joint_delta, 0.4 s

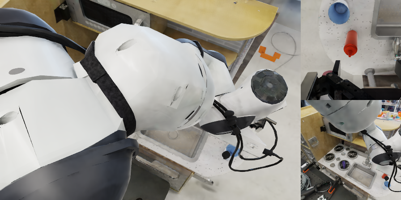R joints -32 44 1 -101 17 157 -49, 611 -352 178, 23 2 -97, -5 100 0, 88. Camera 212 -285 894, 41 24 -88, 50 -86 0

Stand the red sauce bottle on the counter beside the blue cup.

done
